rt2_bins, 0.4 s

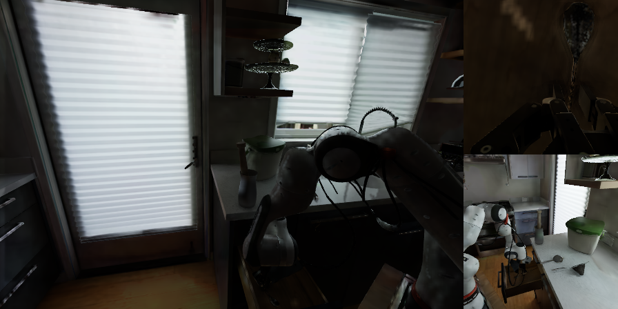R 437 127 -290, 1 4 -100, 16 99 4, 24. Camera 57 620 475, 76 -58 -29, -60 -80 3

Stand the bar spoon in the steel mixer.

0 128 128 125 128 128 128 187
